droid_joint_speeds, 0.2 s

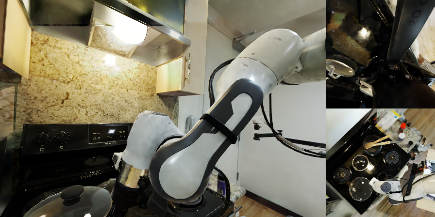R joints 25 21 -3 -119 2 158 2, 613 249 36, 27 10 -96, -37 93 0, 29. Camera 351 498 373, 46 -89 1, -89 -45 5

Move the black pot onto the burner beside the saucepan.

[0.00, -0.02, 0.00, 0.02, -0.01, -0.05, 0.01, 1.00]
